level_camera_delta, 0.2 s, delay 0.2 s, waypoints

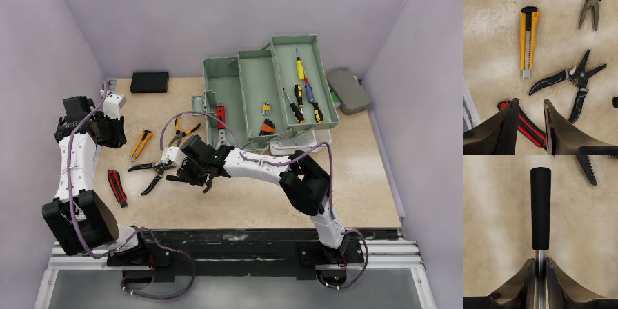R -138 898 396, -61 78 11, 20 2 98, 11. L -366 788 495, 16 77 61, 97 0 -26, 28. Camera 972, 0 88 48, 100 0 0

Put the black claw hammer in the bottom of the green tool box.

R500440520505521505489 L500500500499501499501
